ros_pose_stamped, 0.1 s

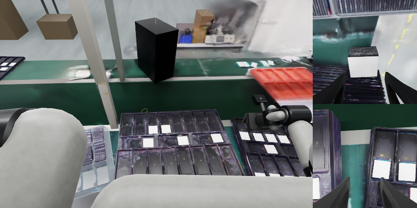R 491 -373 90, 52 1 -85, 1 -100 -1, 41. L 227 545 11, -3 9 -100, -96 -28 0, 53. Base. Camera 62 56 656, 69 -1 -73, 1 -100 2
right_pose: {position: {x: 0.4910, y: -0.3731, z: 0.0905}, orientation: {x: -0.963, y: -0.004, z: -0.271, w: 0.006}}
right_gripper: {position: 0.0409}
left_pose: {position: {x: 0.2271, y: 0.5445, z: 0.0113}, orientation: {x: -0.799, y: 0.599, z: 0.039, w: 0.027}}
left_gripper: {position: 0.0526}
base: {forward: 0.0000, left: 0.0000, turn_left: 0.000}

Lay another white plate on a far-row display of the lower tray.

right_pose: {position: {x: 0.4910, y: -0.3730, z: 0.0904}, orientation: {x: -0.963, y: -0.004, z: -0.271, w: 0.005}}
right_gripper: {position: 0.0419}
left_pose: {position: {x: 0.2269, y: 0.5423, z: 0.0070}, orientation: {x: -0.799, y: 0.599, z: 0.039, w: 0.026}}
left_gripper: {position: 0.0524}
